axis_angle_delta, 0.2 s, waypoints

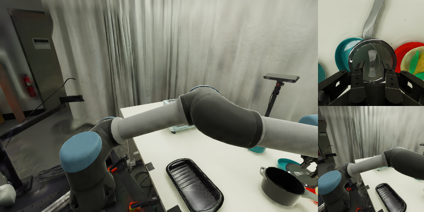R 848 -297 68, 10 20 -98, -43 -88 -22, 31. Camera 92 -395 534, 38 84 -37, 91 -41 -1

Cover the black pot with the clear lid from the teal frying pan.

position: 0.0 0.2 -0.6; rotation: 0.16 0.95 -0.26 0.3; gripper: 3.1
